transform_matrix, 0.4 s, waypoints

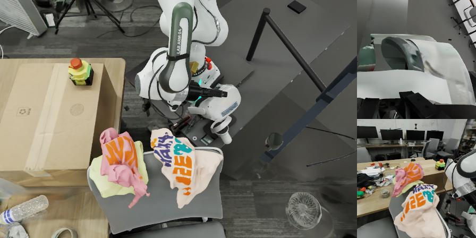R 39 214 210, -78 43 -46, -6 68 73, 73. Camera 524 535 1093, -29 -35 -89, -76 65 0
matrix: -0.628 -0.055 -0.777 0.039 -0.592 0.682 0.430 0.214 0.506 0.729 -0.461 0.210; gripper: 0.073

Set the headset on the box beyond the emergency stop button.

matrix: -0.634 -0.053 -0.771 0.034 -0.589 0.679 0.438 0.214 0.501 0.732 -0.462 0.206; gripper: 0.033
